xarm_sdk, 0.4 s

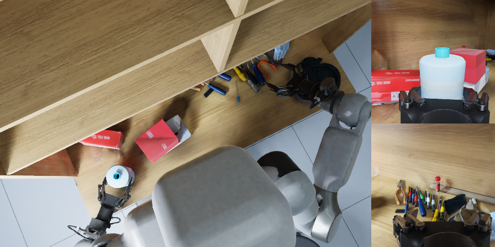R 293 -458 211, 74 30 -60, 37 -93 -1, 89. L 212 194 93, 70 -69 -19, -71 -71 0, 79. Camera 100 -18 1326, 15 -7 -99, -44 -90 0
right.set_servo_cartesian([292.7, -457.5, 210.9, -179.4, -53.3, 21.4])
right.set_gripper_position(850)
left.set_servo_cartesian([212.3, 193.9, 92.9, -179.1, -79.0, -45.8])
left.set_gripper_position(753)

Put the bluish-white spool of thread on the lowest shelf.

left.set_servo_cartesian([215.8, 183.8, 142.4, -182.5, -80.4, -44.5])
left.set_gripper_position(567)
